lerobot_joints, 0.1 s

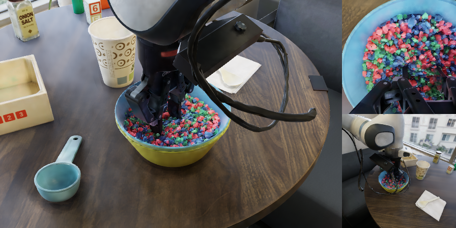R joints 2 7 1 -117 0 125 -7, 575 27 47, 1 0 -100, -15 99 0, 41. Camera 231 315 442, 57 -50 -65, -66 -75 0
{"j1.pos": 1.9, "j2.pos": 6.9, "j3.pos": 0.7, "j4.pos": -117.4, "j5.pos": -0.2, "j6.pos": 125.4, "j7.pos": -6.7, "grip.pos": 46}

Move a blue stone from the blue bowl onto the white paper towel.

{"j1.pos": 1.7, "j2.pos": 7.2, "j3.pos": 0.1, "j4.pos": -116.9, "j5.pos": -0.2, "j6.pos": 124.6, "j7.pos": -7.0, "grip.pos": 1}
